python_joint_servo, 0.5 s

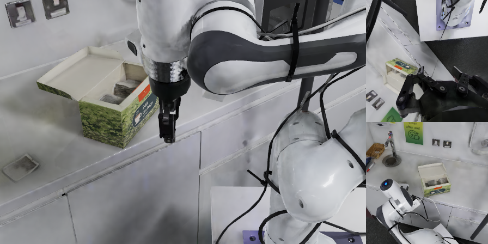R joints -5 -57 3 -152 -14 96 2, 73 257 251, 29 -1 -96, -95 7 -29, 87. Camera -651 217 784, 81 2 -59, 3 -100 0
arm.servo_j([-0.084, -0.988, 0.058, -2.647, -0.242, 1.669, 0.042])
arm.gripper.move(0.087)

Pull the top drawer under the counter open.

arm.servo_j([-0.300, -0.885, -0.210, -2.738, -0.547, 1.907, -0.085])
